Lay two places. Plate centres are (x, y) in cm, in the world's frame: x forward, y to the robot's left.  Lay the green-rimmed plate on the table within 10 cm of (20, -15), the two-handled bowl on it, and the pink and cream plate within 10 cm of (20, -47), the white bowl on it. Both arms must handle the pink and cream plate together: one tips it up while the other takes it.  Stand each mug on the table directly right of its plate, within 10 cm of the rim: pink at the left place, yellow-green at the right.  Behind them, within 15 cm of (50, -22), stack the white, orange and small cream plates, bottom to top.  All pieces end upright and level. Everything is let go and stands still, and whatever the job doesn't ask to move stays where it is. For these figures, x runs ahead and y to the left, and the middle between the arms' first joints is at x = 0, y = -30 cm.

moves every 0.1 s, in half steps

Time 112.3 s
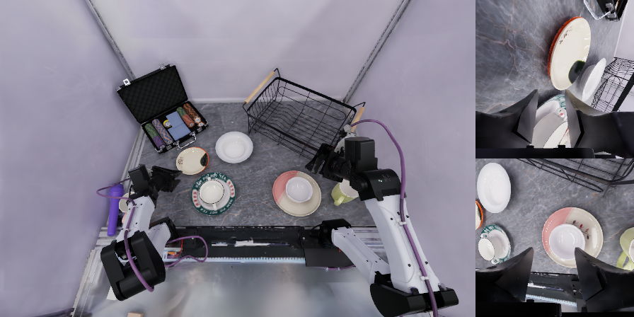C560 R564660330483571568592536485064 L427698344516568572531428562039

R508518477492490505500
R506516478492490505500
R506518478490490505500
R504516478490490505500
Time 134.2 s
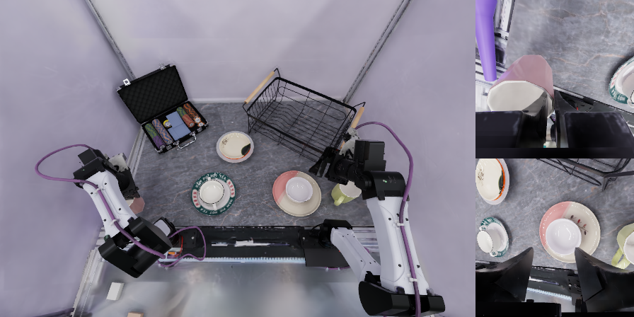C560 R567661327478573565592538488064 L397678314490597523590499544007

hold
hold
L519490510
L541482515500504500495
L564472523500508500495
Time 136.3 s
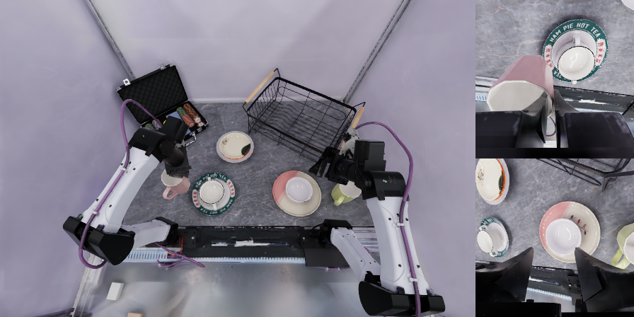C560 R567661327478573565592538488064 L447663328499597524597496523007

L558500507502494506495
L573498510502498506495
L562500507
L557502509504496504495
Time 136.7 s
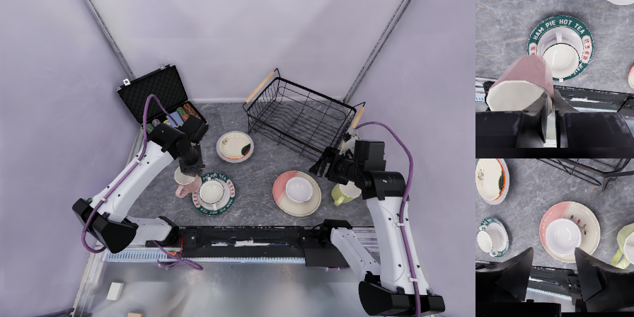C560 R567661327478573565592538488064 L458663329499597523598496520007

L559500509504496504495
L575498512506498502495
L561500511
L559502509506498502495
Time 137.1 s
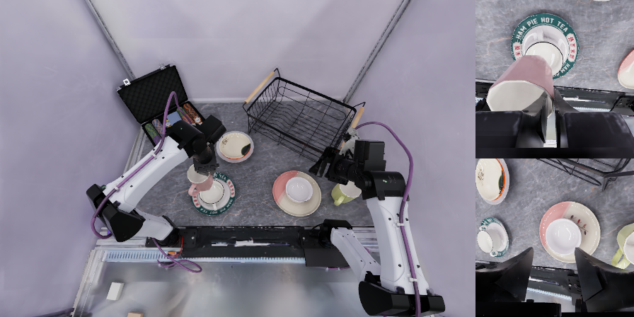C560 R567661327478573565592538488064 L470663330500597523598496518006

L563500511506498502495
L579496513508500503495
L563500511506500502495
L561502509506500504495
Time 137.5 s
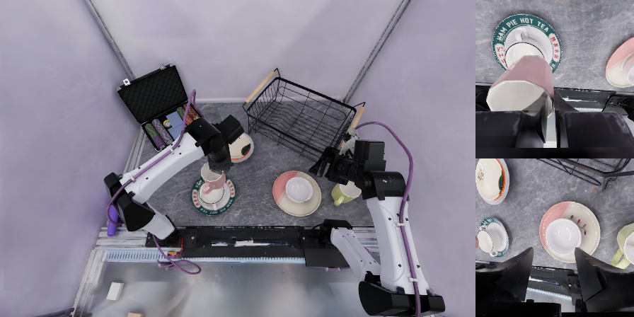C560 R567661327478573565592538488064 L482663331501597524599495515006

L561500511506500504495
L577496512506502502495
L560500507
L554510498504500504495
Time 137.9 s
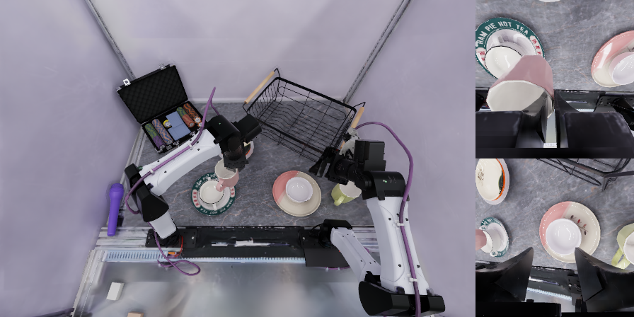C560 R567661327478573565592538488064 L494663333503597525599493512006

L555516494503500506495
L571518494503502506495
L557516495503502506495
L545532486501500508495
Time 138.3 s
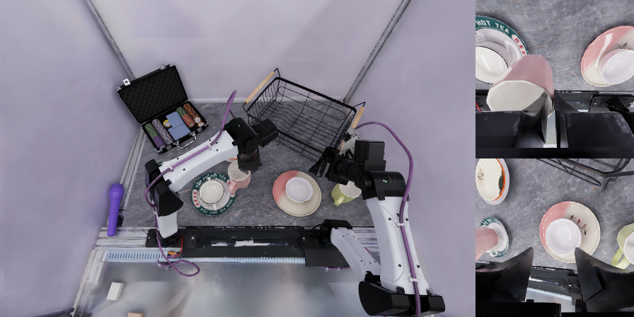C560 R567661327478573565592538488064 L506666332504597525599494510006

L536542479501500510495
L544552474501502508495
L538544479503502506495
L540552481504500504495
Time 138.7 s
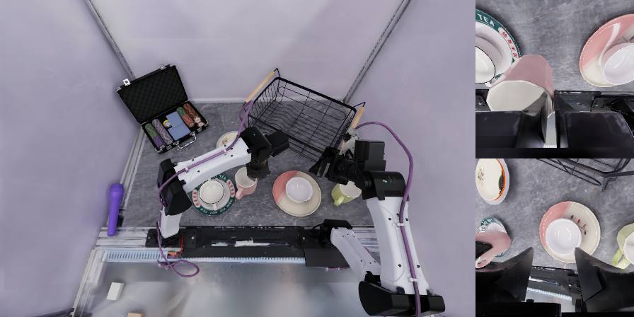C560 R567661327478573565592538488064 L512673328501597523600497507006

L536558481504500504495
L528560482503498506495
L515576483501500508495
L503584490501498510495
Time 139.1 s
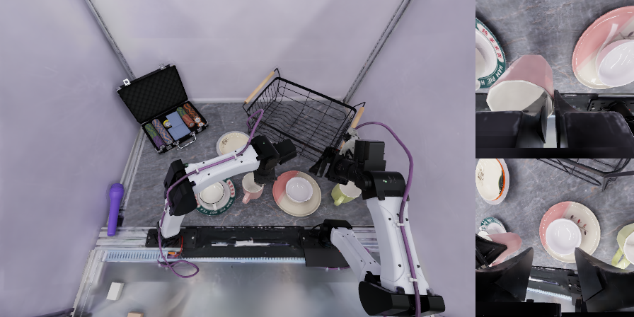C560 R567661327478573565592538488064 L518680325501597523600497506006

L492574497503498508495
L492564501503498506495
L494544502506498504495
L492532501506498504495
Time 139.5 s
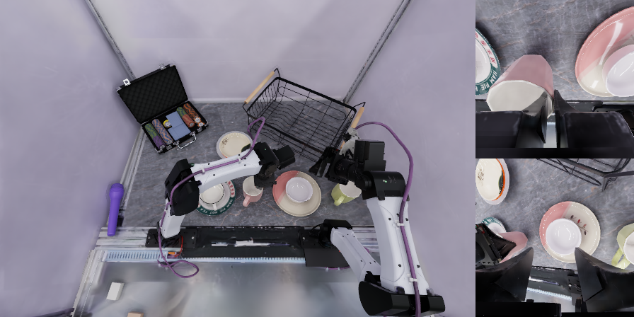C560 R567661327478573565592538488064 L518687325501597522600498507006

L492524501506498504495
L488524501503498506495
L486524499503498508495
L484524499503498510495
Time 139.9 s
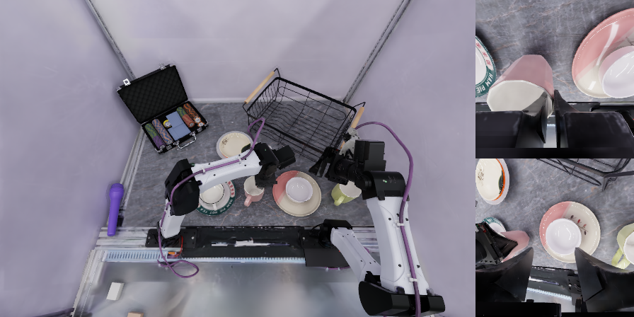C560 R567661327478573565592538488064 L519688326502597523600496507006

L482524497503498510495
L482522497503498510495
L482522495501500510525
L480522494501500510525
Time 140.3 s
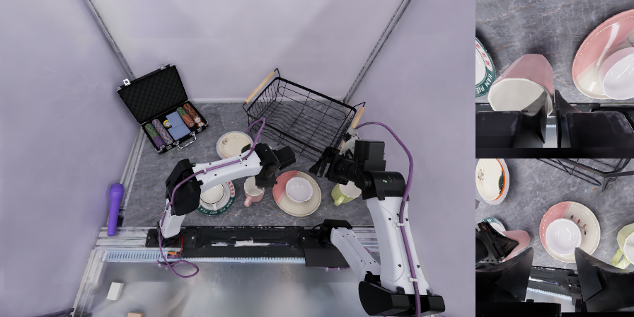C560 R567661327478573565592538488064 L520689326502597523600496507018

L480508494501500510522
L480492494501500510500
L480476494501500510500
L482460495501500510500
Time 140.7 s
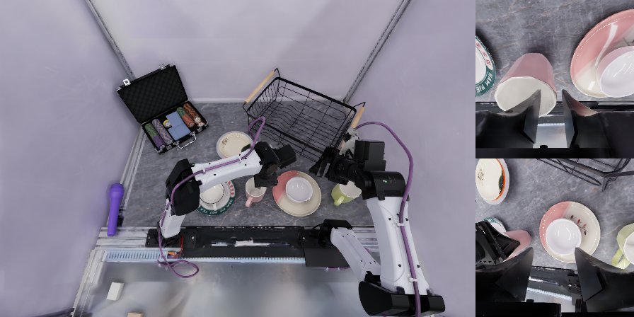C560 R567661327478573565592538488064 L520686326503597524600495507030

L481454492501500510500
L477452492499500512500
L473442490501500512506
L473428488501500510506
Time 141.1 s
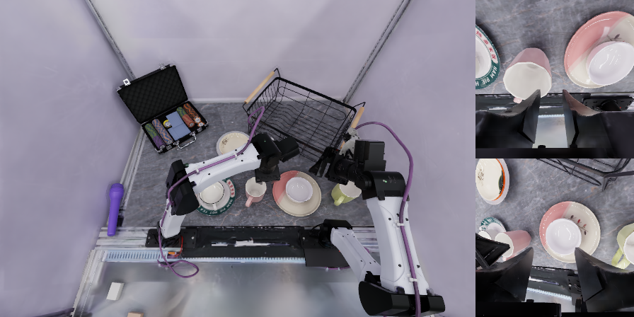C560 R567661327478573565592538488064 L521674327506597525599492507033

L473412486508500499525
L473402486513498489521
L473412484513498487527
L475404486516498481513
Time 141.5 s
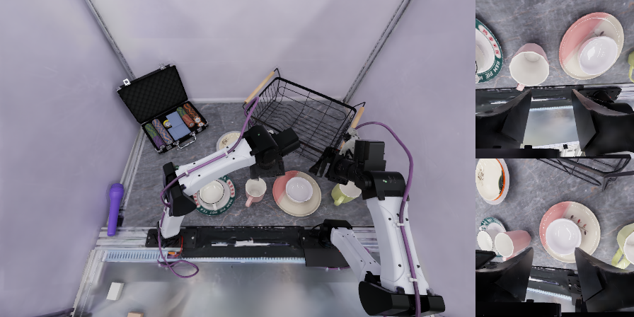C560 R567661327478573565592538488064 L521662326512595528599485507063

L481422490515498485509
L481454492511498493500
L484482495506498500500
L486498495504498504500
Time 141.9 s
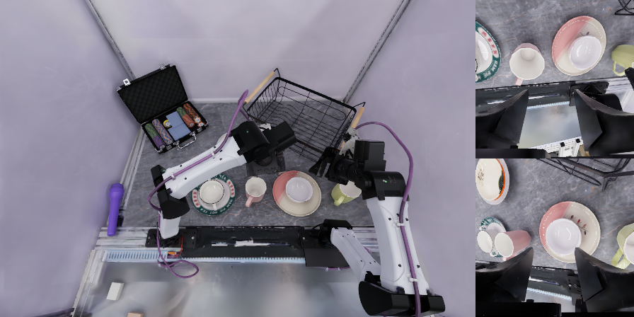C560 R567661327478573565592538488064 L520654325519593532597478506067

L486498497
L486498497
L488498497
L488498497
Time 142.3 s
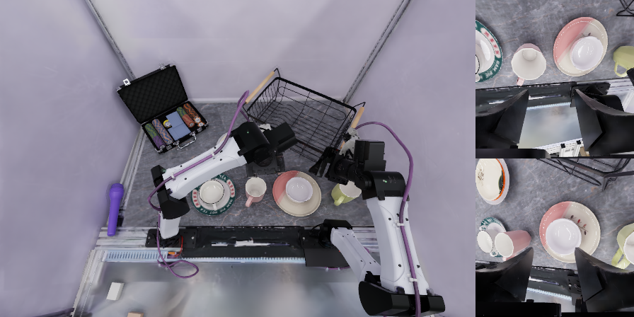C560 R567661327478573565592538488064 L519654325517593533598480506067

L490498497
L492500497
L494502498
L498508498
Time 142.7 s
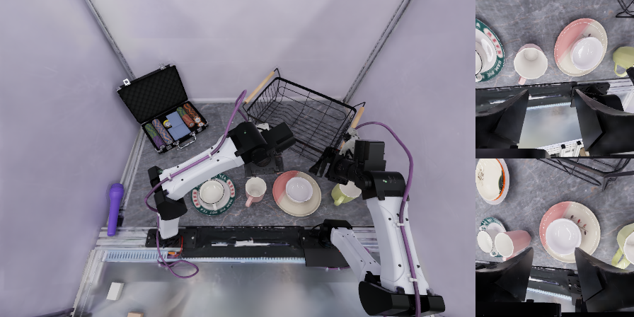C560 R567661327478573565592538488064 L518653325517592535598479507067

L502508498
L502506498
L502504500
L502504500
L502504500
L502504500
L502504500
L502504500
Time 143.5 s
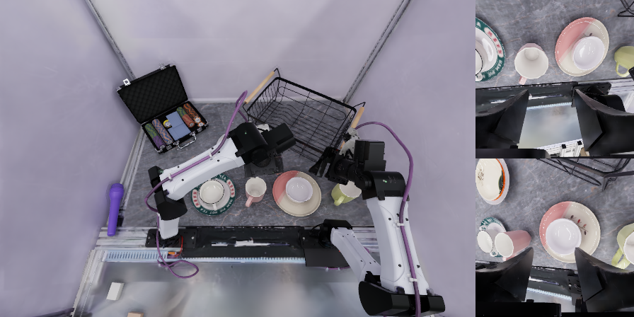C560 R567661327478573565592538488064 L518653325517593534598480507067

hold
hold
hold
hold
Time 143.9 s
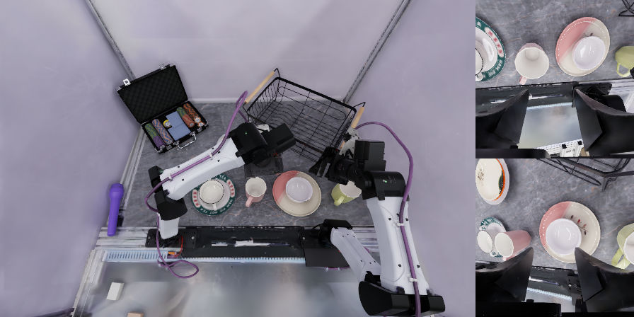C560 R567661327478573565592538488064 L518653325516593534598480507067

hold
hold
hold
hold
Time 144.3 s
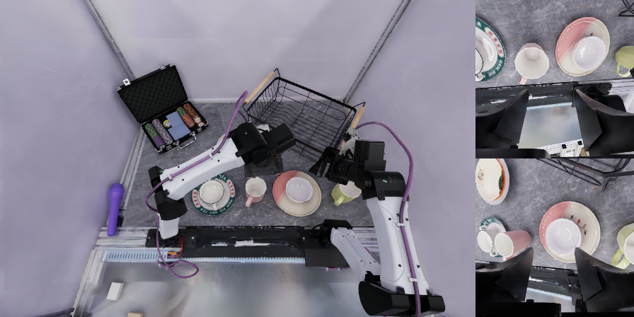C560 R567661327478573565592538488064 L518653325516593534598480507067

hold
hold
hold
hold
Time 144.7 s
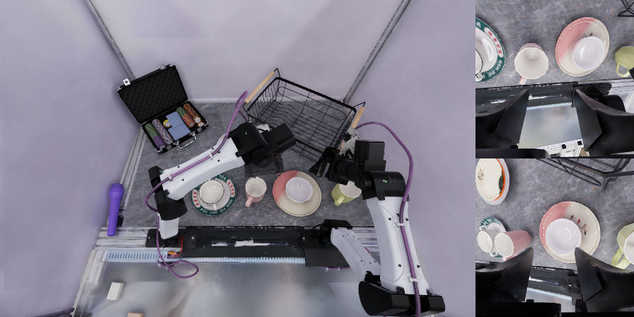C560 R567661327478573565592538488064 L518653325517593534598480507067

done
